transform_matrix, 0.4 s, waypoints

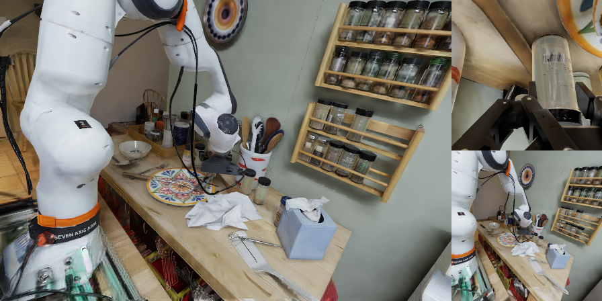R 545 107 74, 43 51 -74, -78 63 -1, 46. Camera -87 -508 507, 70 61 -38, 70 -69 18
matrix: -0.466 -0.775 0.426 0.545 -0.580 0.632 0.515 0.107 -0.668 -0.007 -0.744 0.074; gripper: 0.046

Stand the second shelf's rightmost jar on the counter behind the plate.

matrix: -0.475 -0.777 0.414 0.536 -0.582 0.630 0.514 0.107 -0.660 0.003 -0.752 0.070; gripper: 0.006
